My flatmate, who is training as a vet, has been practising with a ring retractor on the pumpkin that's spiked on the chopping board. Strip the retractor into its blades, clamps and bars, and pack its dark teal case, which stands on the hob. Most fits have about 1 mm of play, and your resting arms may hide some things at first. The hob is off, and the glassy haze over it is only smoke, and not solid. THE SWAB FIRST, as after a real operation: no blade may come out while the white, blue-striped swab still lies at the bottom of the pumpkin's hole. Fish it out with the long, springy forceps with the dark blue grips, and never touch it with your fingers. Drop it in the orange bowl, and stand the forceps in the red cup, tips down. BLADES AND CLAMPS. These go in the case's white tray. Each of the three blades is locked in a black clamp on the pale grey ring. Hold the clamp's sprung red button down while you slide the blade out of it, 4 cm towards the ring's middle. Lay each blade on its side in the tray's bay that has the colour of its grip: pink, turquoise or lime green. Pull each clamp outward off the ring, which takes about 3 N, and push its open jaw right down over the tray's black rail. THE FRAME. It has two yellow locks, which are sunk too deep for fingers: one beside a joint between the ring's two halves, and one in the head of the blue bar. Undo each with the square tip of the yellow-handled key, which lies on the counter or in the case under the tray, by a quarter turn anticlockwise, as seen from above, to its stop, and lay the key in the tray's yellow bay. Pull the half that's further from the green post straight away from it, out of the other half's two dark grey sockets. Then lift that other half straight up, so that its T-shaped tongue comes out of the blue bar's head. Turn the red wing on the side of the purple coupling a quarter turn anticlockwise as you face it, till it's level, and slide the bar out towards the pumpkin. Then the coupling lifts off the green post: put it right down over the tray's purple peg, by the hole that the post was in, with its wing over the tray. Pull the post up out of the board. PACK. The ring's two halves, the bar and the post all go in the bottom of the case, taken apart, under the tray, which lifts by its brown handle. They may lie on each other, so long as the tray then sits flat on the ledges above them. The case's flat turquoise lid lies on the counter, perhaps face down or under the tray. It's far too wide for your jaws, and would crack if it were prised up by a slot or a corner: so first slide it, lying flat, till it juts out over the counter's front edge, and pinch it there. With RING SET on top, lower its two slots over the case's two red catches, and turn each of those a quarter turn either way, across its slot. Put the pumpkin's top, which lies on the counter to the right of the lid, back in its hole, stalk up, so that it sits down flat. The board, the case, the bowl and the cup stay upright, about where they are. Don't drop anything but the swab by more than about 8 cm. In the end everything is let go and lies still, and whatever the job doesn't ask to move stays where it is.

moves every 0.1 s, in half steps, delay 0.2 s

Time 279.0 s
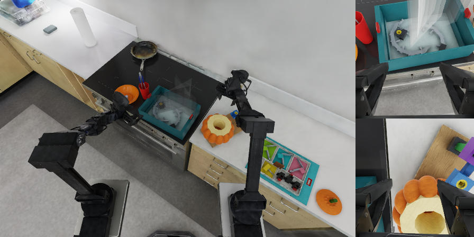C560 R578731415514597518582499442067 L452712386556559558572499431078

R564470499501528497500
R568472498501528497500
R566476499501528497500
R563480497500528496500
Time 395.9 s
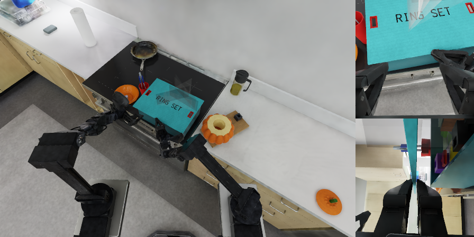C560 R476741392476502597502600499005 L452712386556559558572499431078

hold
hold
hold
hold
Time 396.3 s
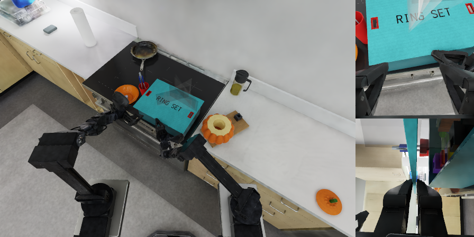C560 R476742392476502597502600499005 L452712386556559558572499431078

R503504501
R504510499497502499495
R504516500
R502520499
R501522502
R501520502
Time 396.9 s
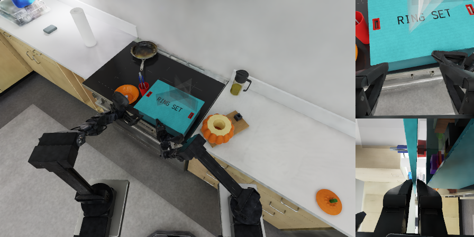C560 R477744392477503597503600498005 L452712386556559558572499431078

R501516502
R500514500
R500514500
R498514501
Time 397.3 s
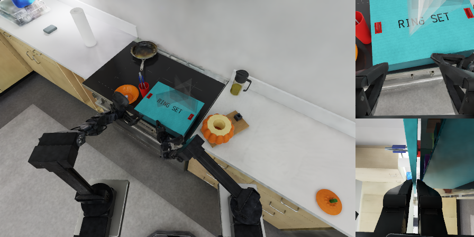C560 R477748392477504597504600497005 L452712386556559558572499431078

R498514501
R498508501
R502506499
R502504499
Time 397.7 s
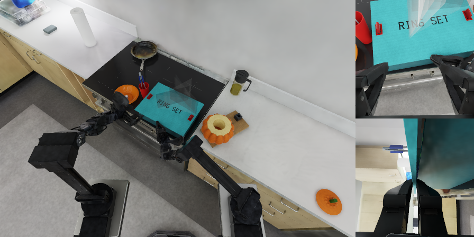C560 R477750392477503597504600498005 L452712386556559558572499431078

hold
hold
hold
hold
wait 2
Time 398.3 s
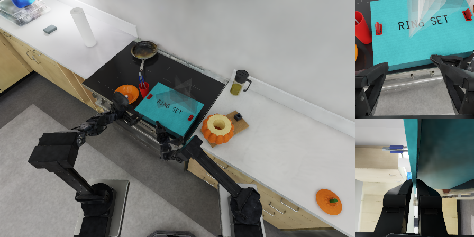C560 R477750392477503597503600498005 L452712386556559558572499431078

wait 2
R500502500500498500524 L506510528490504497492
R502502499500500500524 L512522553479508495492
R502500499500500500517 L514524565477510496495
R498496477496498500500 L511526569477512502491
R494492455493496498500 L511528573477512507491
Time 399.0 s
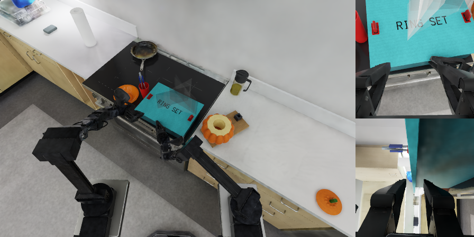C560 R476751392476503597503600498025 L453714390558561554571493430071

R486482441493496498500 L511528575478512510495
R482466453488490496500 L516528575480510516491
R489460470480488493500 L518528576483508522492
R497460486479488491500 L518522570487506522495
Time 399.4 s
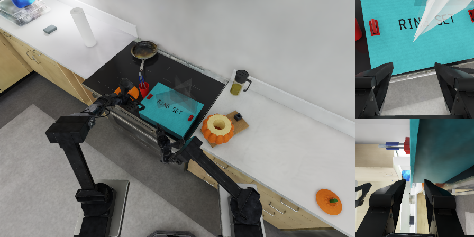C560 R476751386475508597506600493027 L455720404560571538568481429061

R504460494477488490500 L515520573488500526492
R511462500473486487500 L515520578490496530492
R510464503479490491500 L513512563495496526500
R517466504477488490500 L514512565500492528493
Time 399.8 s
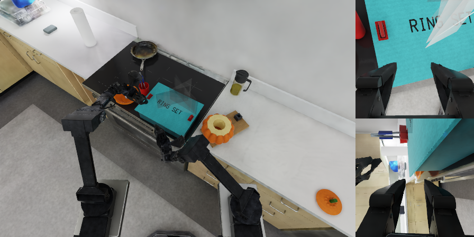C560 R475747382469521593511598482027 L457726414552580529569481431052

R520466503473484485500 L513514574501486532494
R526460507469482482500 L513512580507482536492
R533464509468482482500 L517510577509480535494
R540470508469480480500 L515524567513480529500
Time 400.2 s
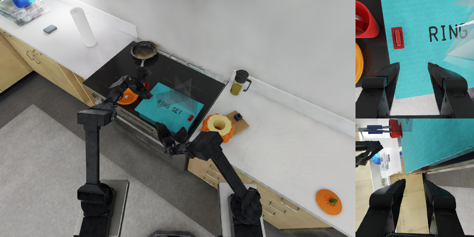C560 R476742383464538585520593468027 L459732425535590527577489437042

R544474509468480478500 L511538558516482524500
R548478509470480477505 L506522538514490514500
R550480513472480476505 L506496526511496507500
R551478521474480476500 L505478519509500501500
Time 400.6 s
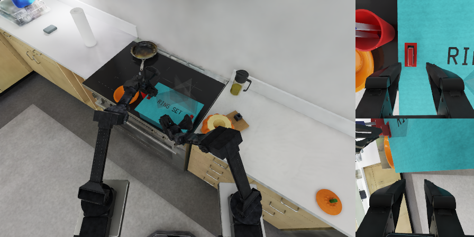C560 R484737385460561569537579451027 L461742436513594532585506448037

R554480524477484474500 L504476516508500499500
R536478521484486485500 L504476516506500500500
R535478519479488491500 L503476514506500500500
R540478521477490490500 L504480511
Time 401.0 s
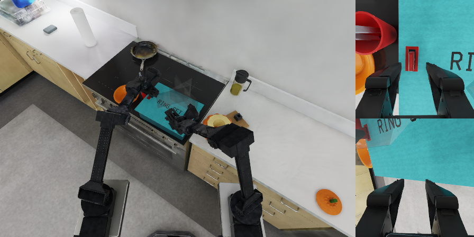C560 R493737387465578553556562445031 L462743437511594534585509448037

R552480525476486481500 L503486507
R560484529476484477500 L502490506
R564492527474484476500 L501492504
R562500523473484474500 L499492503
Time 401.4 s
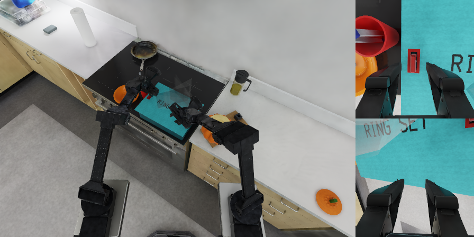C560 R501735390469588537566548442031 L462741438511593535585509449037

R565500525475486473500 L501494502
R565500525474486471500 L501494502
R561496524476488475505 L501494502
R555496522479490478505
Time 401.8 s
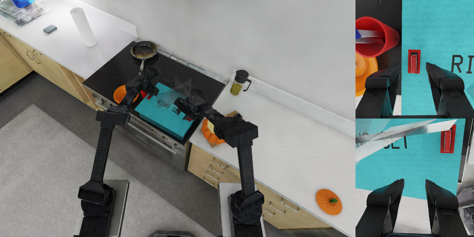C560 R510736393480596521577529443031 L462741438511593535585510449037

R546494521484492480500
R534502515488496485500
R519506512493498492500
R514508510496498495500
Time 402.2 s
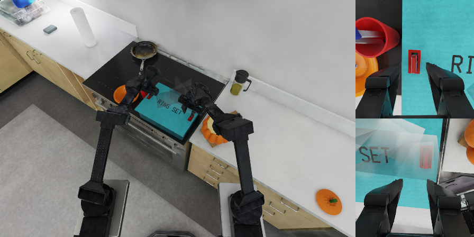C560 R520737397494600505584507446035 L462741438511593536585510449037

R512506510498498494500
R512506510
R511504511499500496500
R511504511499500496500
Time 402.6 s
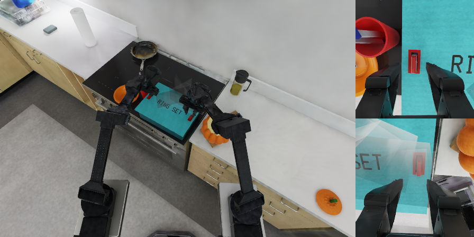C560 R523740397498600501585502448035 L462741438511593535585510449037

R509502512
R505498509
R503494507
R503492507
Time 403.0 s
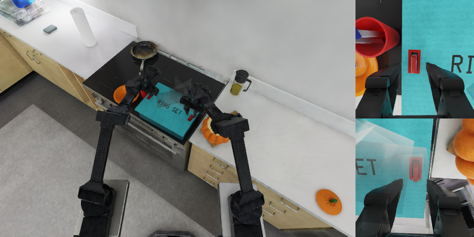C560 R525742398501600499586499448035 L462741438511593535585510449037

R500492506
R500492506
R502494506
R500494504
R499494503
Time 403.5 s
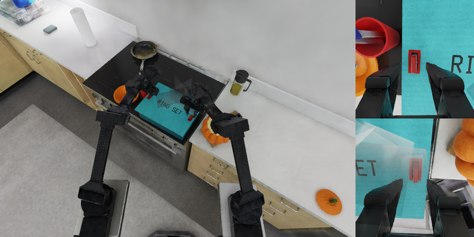C560 R525742398501600499586499448035 L462741438511593536585510449037

R498496501
R498496501
R498496501
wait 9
R502524499497500499491 L497524497500500500490
R504546499497500499491 L492544497498498501490
R505556496497500499494 L493554494496498500494
R506544498497502499480 L492550490494498500480
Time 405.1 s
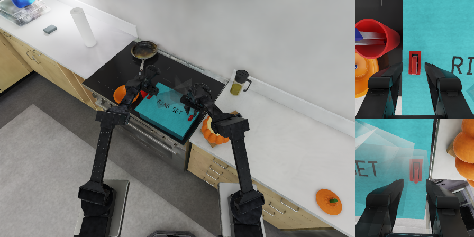C560 R525742399501600500585499448030 L462740439511592537585510449030

R506532493497502499480 L491546488494498500481
R505524492495500498490 L491538488494498502491
R502522493 L491538488493498503500
R502520493 L492538486492498501500
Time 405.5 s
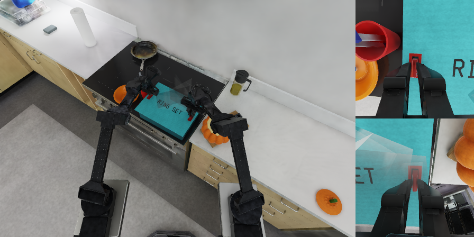C560 R526745400501600500585499448008 L462742440512592538585510449007

R502520493 L493538488492500501500
R502520493497474499500 L493528492498526511500
R502516495497446499500 L493526492502552521500
R502512493497430499500 L493526492502566527500
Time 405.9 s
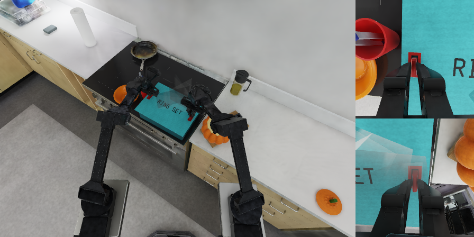C560 R526746400501600500586499449008 L462743439511592537584511447007

R502512495497428499500 L491522493502568527500
R502510495497428499500 L489520493502568529500
R502510495497428499500 L491520493502568529500
R504510494497428499500 L489518493504568528500
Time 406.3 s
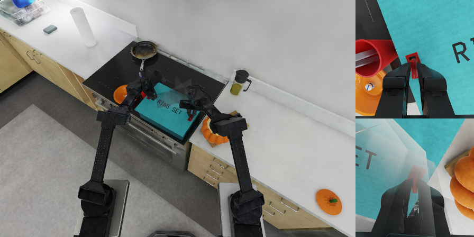C560 R524747400500600501599500490008 L463744438512593535554524419009

R502510493497430499500 L486516497504568528500
R503510492497430497500 L486516497504568528500
R504510494497428497500 L484516497504568528500
R504510494497428499500 L485514499506568528500
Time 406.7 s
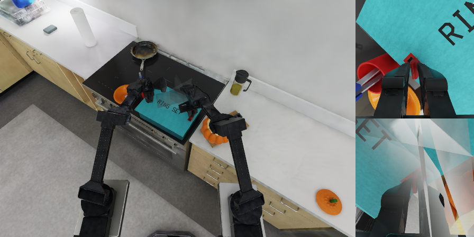C560 R523747400500600502593499536008 L464745436512594533508532406011

R504510494497428499500 L484514502506568528500
R506510493497428499500 L484510504507570525500
R506510493497430499500 L483510506507570525504
R506510493497456499512 L483510506506542517514
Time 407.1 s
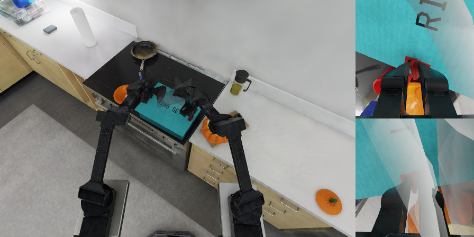C560 R521747399500600502567498575008 L463746435510595531460532414012

R507508495499484498512 L485508510505516507509
R505506496499498498508 L486506508
R503502497 L491508499
R502502495 L497504499
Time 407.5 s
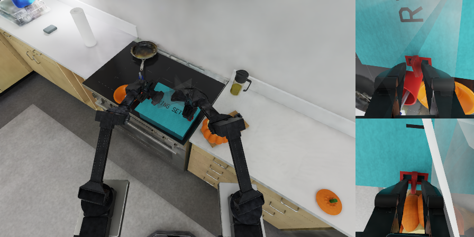C560 R521748398500600503546498589018 L461747435510594532438531428022

R502500495 L501504497
R501462497498500501517 L501466497498500501515
R501424497498500501517 L501426497500500500515
R499426503501500502509 L503430501502500499509
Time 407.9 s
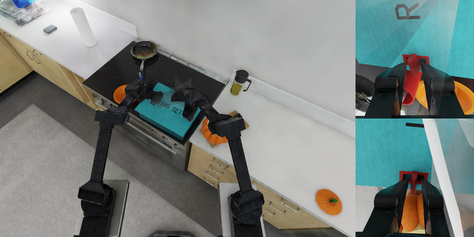C560 R522748398501600502546498589022 L460747435509595531438530428025

R498446511506500504500 L504438509506500498500
R497468514506500504500 L504462509
R496474512505500502500 L504468509
R498476511 L504468509
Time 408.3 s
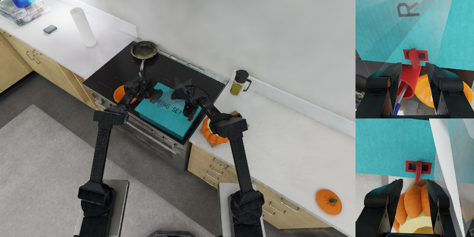C560 R522742396501600499546500589035 L460743434509595529438528427036

R496476512507500502500 L504468509
R496480512507500502500 L504472509
R497486508 L502482506
R499496503 L501492502
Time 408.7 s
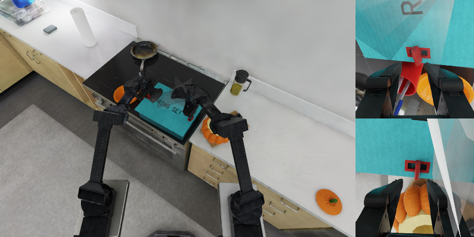C560 R522740397501600500546499589035 L460740435509595530438529427036

L501496502
hold
hold
hold
